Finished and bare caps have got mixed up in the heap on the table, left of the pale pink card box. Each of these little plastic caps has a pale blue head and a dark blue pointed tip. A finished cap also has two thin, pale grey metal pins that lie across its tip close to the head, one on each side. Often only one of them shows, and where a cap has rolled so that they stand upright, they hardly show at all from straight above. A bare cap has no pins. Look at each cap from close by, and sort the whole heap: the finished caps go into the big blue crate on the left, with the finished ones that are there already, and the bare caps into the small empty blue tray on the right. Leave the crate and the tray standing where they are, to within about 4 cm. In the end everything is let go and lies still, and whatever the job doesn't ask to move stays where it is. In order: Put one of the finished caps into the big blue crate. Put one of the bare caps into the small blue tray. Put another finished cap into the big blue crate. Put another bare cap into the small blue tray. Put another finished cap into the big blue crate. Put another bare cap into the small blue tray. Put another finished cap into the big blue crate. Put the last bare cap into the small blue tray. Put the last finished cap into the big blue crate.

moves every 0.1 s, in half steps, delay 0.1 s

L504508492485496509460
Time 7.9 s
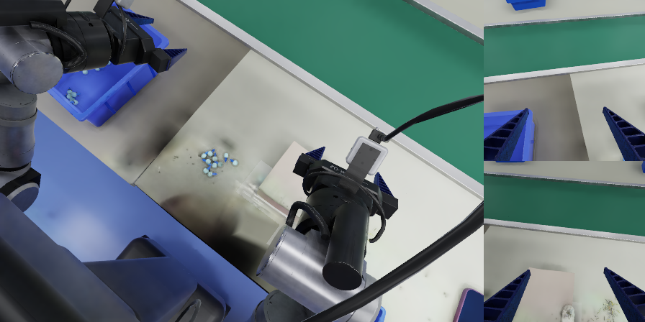C573 R552637292540559570588496453104e495632203 L463636358559556558571498430104e392633281

L511516484470494520460
L524518469462492527460e555470601
L527528454454490533460e498432661
L531538436451490538463
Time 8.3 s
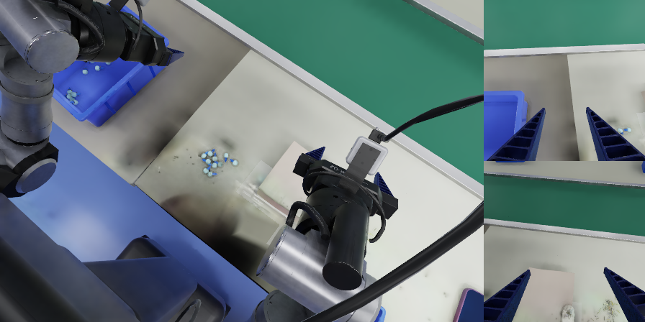C573 R552637292540559570588496453104e495632203 L466640352547576545576492435050e399628295

L523550429450486546480e492338693
L519562420449480552494e550356633
L516564422452474552500e593394572
L525556428465478540500
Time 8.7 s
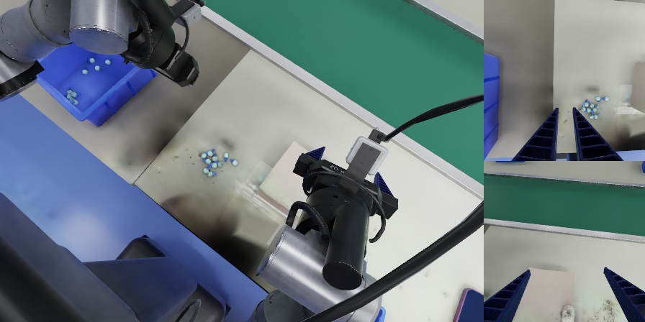C573 R552637292540559570588496453104e495632203 L472650336518597516585493447022e401606324

L531556423470480530500
L529562420482478516500
L528562428496478505500
L523564432498482501500e517514482
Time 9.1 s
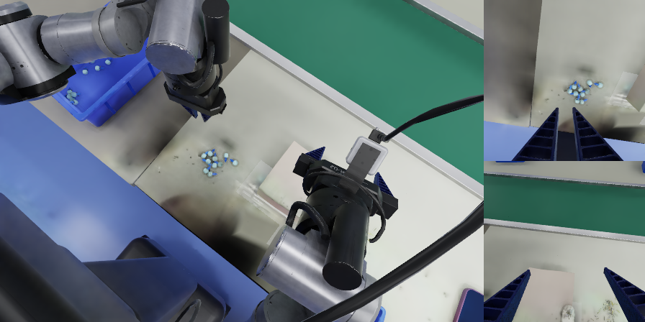C573 R552637292540559570588496453104e495632203 L478662320500600500593500463021e417603323

L522562440498482501500e514506489
L510554464501484502500
L509548473500486500500
L503538485501490502500
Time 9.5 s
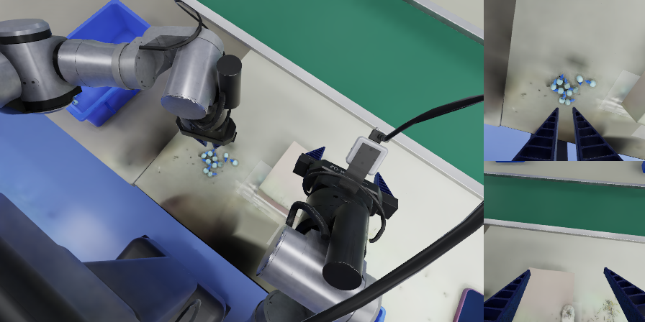C573 R552637292540559570588496453104e495632203 L483673310501600500597500475021e419606319

L501528492500492503500e504492505
L500514497e501486512
L498504507
hold
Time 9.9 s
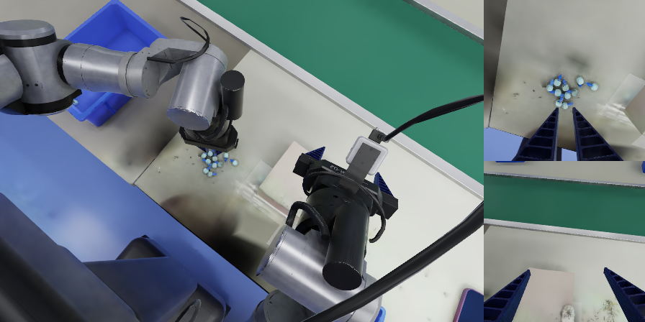C573 R552637292540559570588496453104e495632203 L483678308499600500598500479021e420606319

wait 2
L498506501
L500510500
L498512501
L499512498e499492508
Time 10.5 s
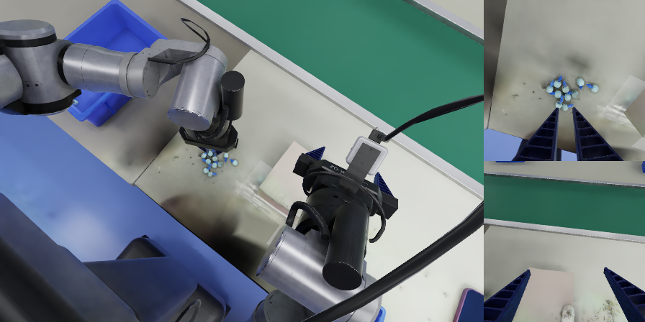C573 R552637292540559570588496453104e495632203 L483679308499600500598501480021e420606319

L500514497e499490508
L498512504
L498512501
L498512501
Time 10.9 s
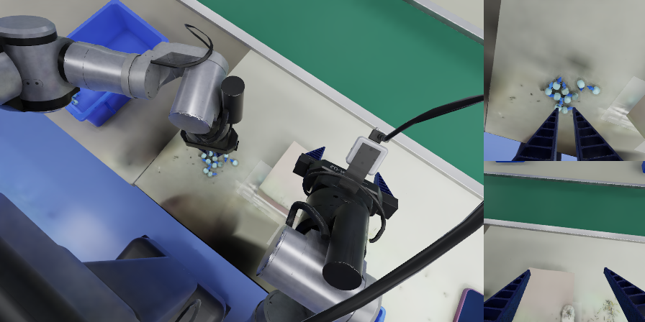C573 R552637292540559570588496453104e495632203 L483682308500600500598500480021e420605319

L500514500
L502514499
L500514497
L499512498e500496503
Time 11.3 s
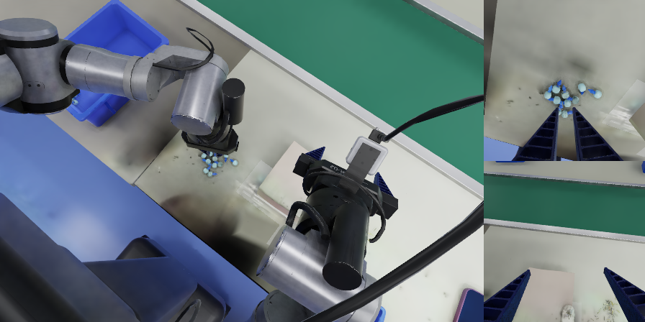C573 R552637292540559570588496453104e495632203 L483684308499600500598501480021e421606319

L499512498e500496503
L500512503
L500512503
L500512500
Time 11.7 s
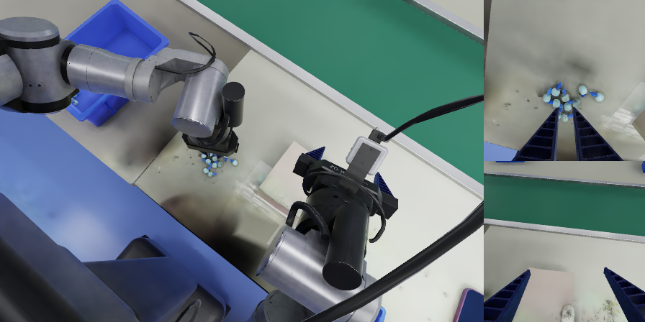C573 R552637292540559570588496453104e495632203 L483686308499600500598501480021e421606319

L499514498
L499514498
L500514497
L500514497
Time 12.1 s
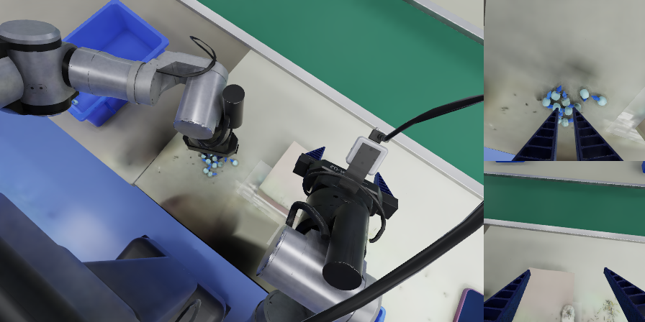C573 R552637292540559570588496453104e495632203 L483689308499600500598501480021e421606318

L500512497
L500512500
L500514500
L499514498
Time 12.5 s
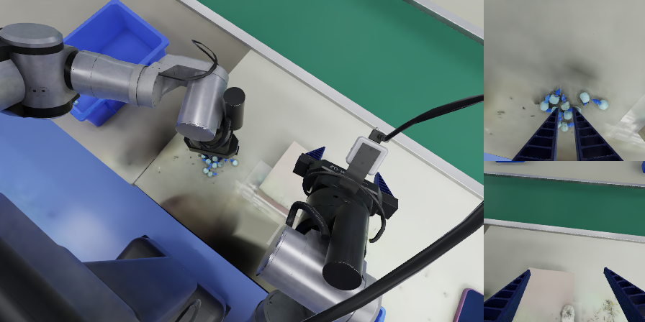C573 R552637292540559570588496453104e495632203 L483691308499600500598501480021e421607317

L500510497
L500508497
L499510498
L499510498
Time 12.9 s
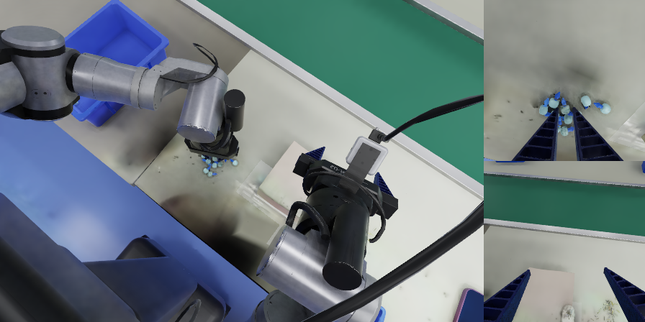C573 R552637292540559570588496453104e495632203 L483693308499600500598501480021e421608317

L499508498
L500500500
hold
L500498500
L499496498
hold
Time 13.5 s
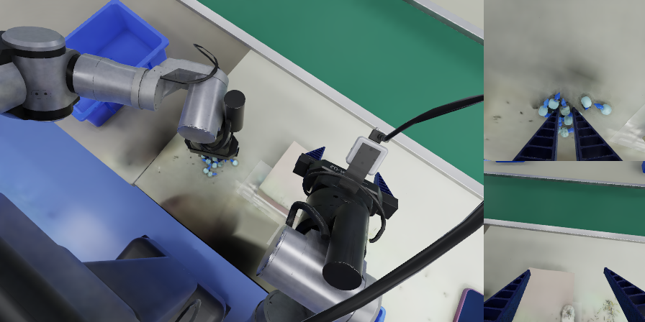C573 R552637292540559570588496453104e495632203 L483693308499600500598501480020e421608317

hold
L501496502500502497500
L500498500500502497486
L500500500500500500486
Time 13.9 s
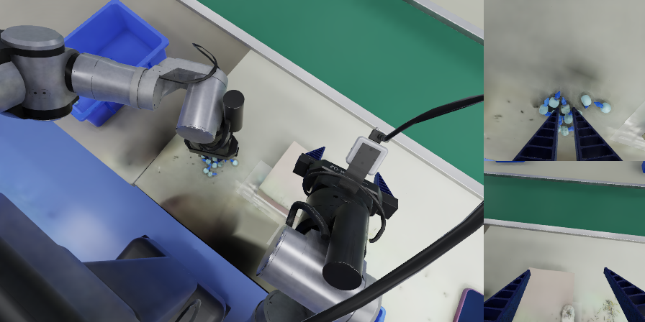C573 R552637292540559570588496453104e495632203 L483693308500600500598500479017e421608317

L500492500500500500494
L500486500
L503464500
L503444500
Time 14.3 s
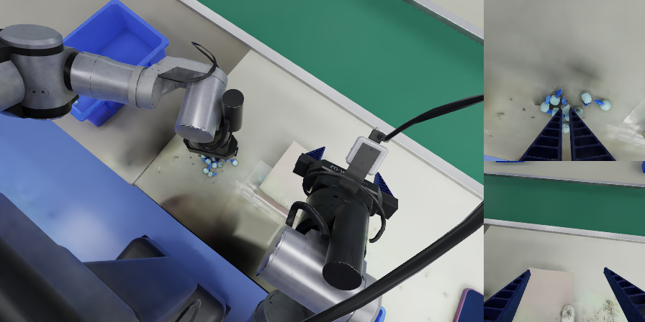C573 R552637292540559570588496453104e495632203 L483691308499600500598501479011e421607318

L504436502
L503440500
L503464500
L503488500
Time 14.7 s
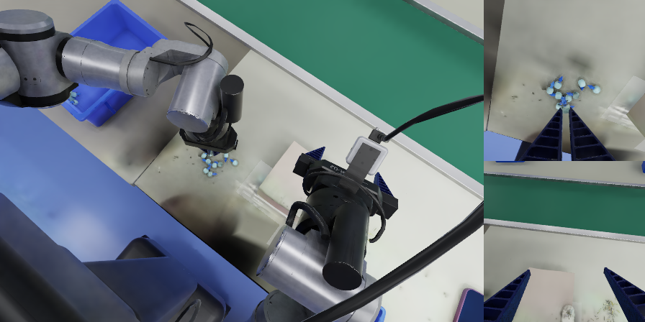C573 R552637292540559570588496453104e495632203 L483680308500600500598500479011e420603321

hold
hold
R492508503482494503460 L492494506
R485514507465490504460 L483488513
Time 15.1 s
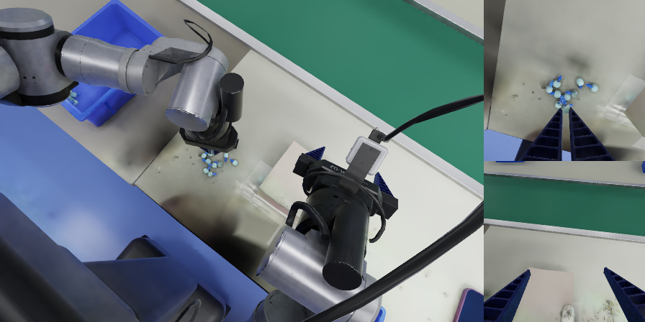C573 R551638291539561569588496453098e498631204 L483679308500600500598500479011e420603321

R469518516452482507460e603460565 L465478530
R455530520445478510460e660420543 L452472539
R443540521440474511462 L436470554
R435552514434470513477 L425468560e422462540
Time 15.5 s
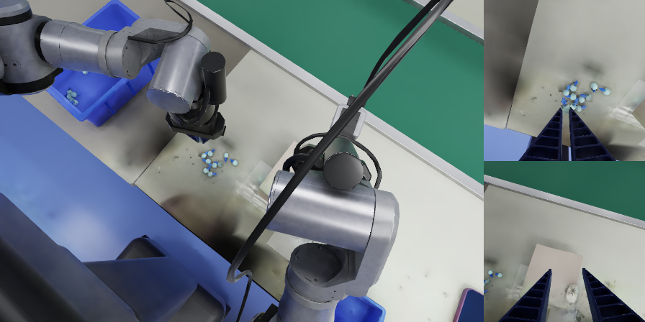C573 R542643295525584548594490468037e519621215 L475674315500600500598500479011e411600326

R433554514437466513492e566390598 L420470567e417458536
R431552518444464516500 L421472568
R427554521454462515500 L420476567
R421556518459462516500e462464592 L419476568
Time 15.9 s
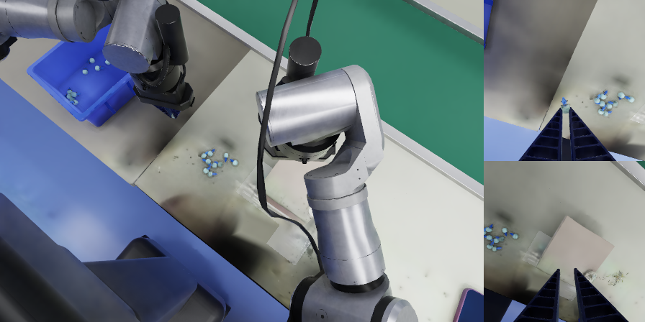C573 R527654298506599513600494498022e533601232 L458668329500600500598500479011e395593332

R425558517478462507500e470478559 L419480568
R432560520494462499500 L417482569
R425564515498460501500 L415486570
R427566516498462501500 L414490572
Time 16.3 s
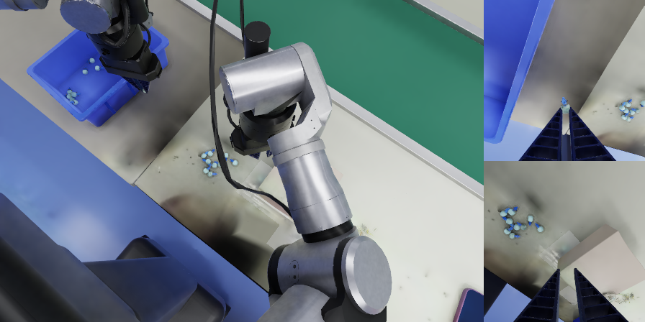C573 R511666302500600500596500528022e525598245 L441664343500600500598500478011e380585333

R440564514499466498500e471502525 L414498572
R449560509499468498500e477496523 L415504573
R471550508500470497500 L428518561
R475546504500472500500 L439526549
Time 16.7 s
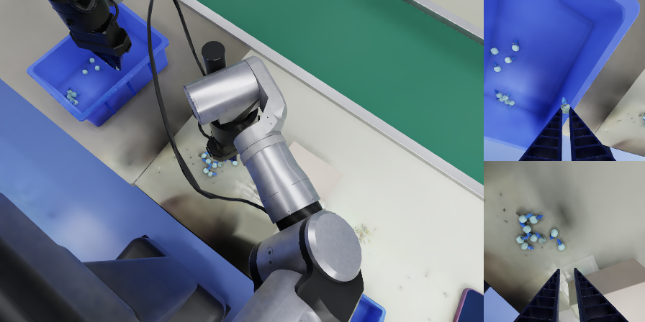C573 R499679305500600500586500551022e519600249 L424664358500600500598500478011e369580331

R488536501500482500500 L465530527e491518492
R494528499497490500500 L481528515e498522494
R500514500 L498518501
R500504500 L497506502
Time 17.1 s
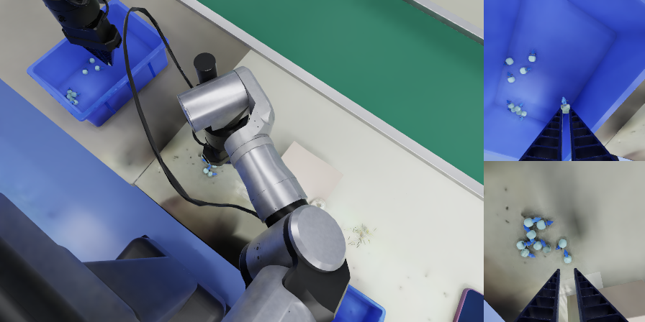C573 R496685306500600500579500561022e516602250 L418670363500600500598500479011e367582330

hold
hold
R501510502 L501522502
R503522500 L501544502
R503528498 L499566496
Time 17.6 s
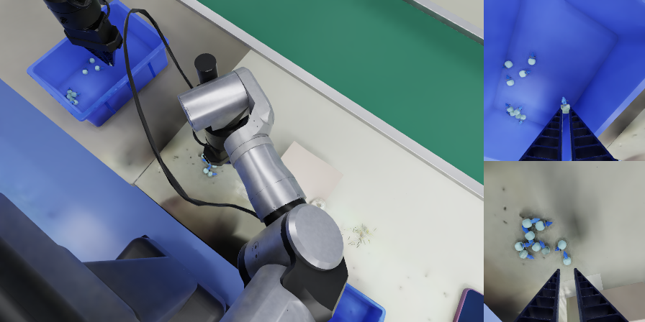C573 R496686306500600500579500561022e515602250 L418672364500600500598500479011e368584330

R502530496 L496576495
R502524499 L496570495
R499518498 L495558496
R499512498 L497536500
